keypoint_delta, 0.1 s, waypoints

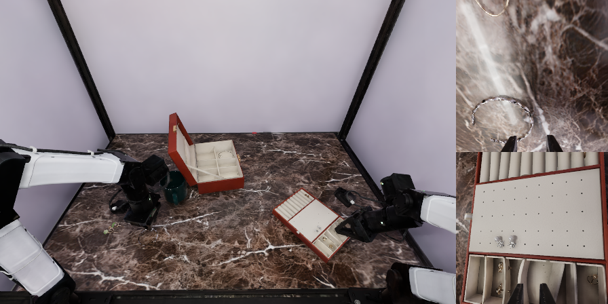R 335 601 356, -53 80 28, 74 28 61, 16. L -246 619 385, 1 100 -1, 20 0 98, 26. Camera 652, 0 65 76, 100 0 0

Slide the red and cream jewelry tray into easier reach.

R499500499502501499495499493 L498500500502501503500501494
